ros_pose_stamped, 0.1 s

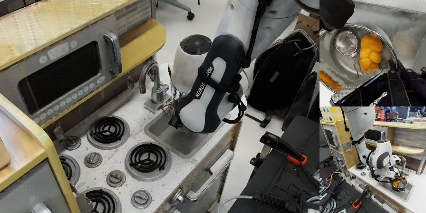R 619 -120 102, 18 -14 -97, -18 97 -17, 7. Camera 241 400 804, 47 -53 -70, -75 -67 0
pose: {position: {x: 0.6189, y: -0.1200, z: 0.1017}, orientation: {x: -0.095, y: 0.989, z: -0.079, w: 0.081}}
gripper: {position: 0.0071}

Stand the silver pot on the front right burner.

pose: {position: {x: 0.6135, y: -0.0957, z: 0.1591}, orientation: {x: -0.095, y: 0.989, z: -0.079, w: 0.084}}
gripper: {position: 0.0004}
